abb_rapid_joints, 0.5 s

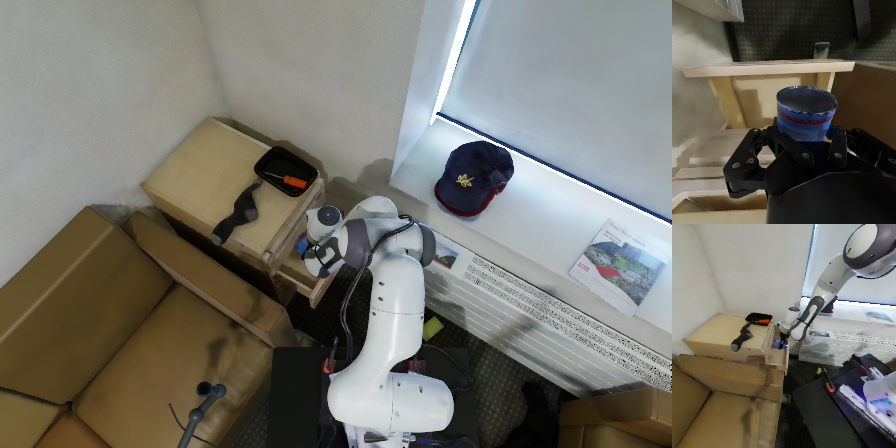R joints -4 61 16 -108 -37 174 -19, 562 203 -102, 11 19 -98, -84 54 1, 76. Camera -82 108 1365, 46 1 -89, 1 -100 0
MoveAbsJ [-4.4,61.2,16.4,-108.5,-37.2,174.5,-19.1], vmax, fine, tool0;
g_MoveTo 75.9;

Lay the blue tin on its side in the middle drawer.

MoveAbsJ [-1.6,76.0,14.7,-94.4,-37.6,178.3,-20.3], vmax, fine, tool0;
g_MoveTo 36.3;
